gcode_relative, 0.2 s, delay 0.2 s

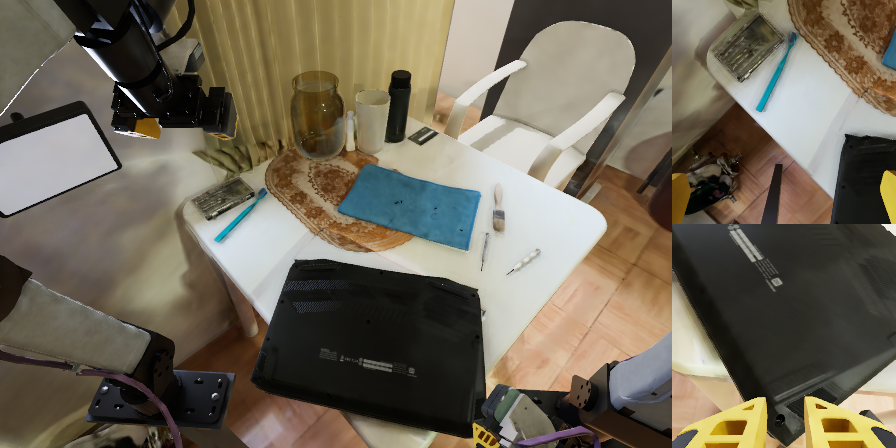R -23 -163 65, 62 51 -59, 73 -65 20, 14. L 275 260 314, 45 2 -89, 2 -100 -2, 93. Camera -152 12 592, 67 7 -74, 6 -100 -3

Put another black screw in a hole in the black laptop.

T1 G91 G1 X12.9 Y0.5 Z8.6 A-1.8 B1.4 C-6.5 S15.0
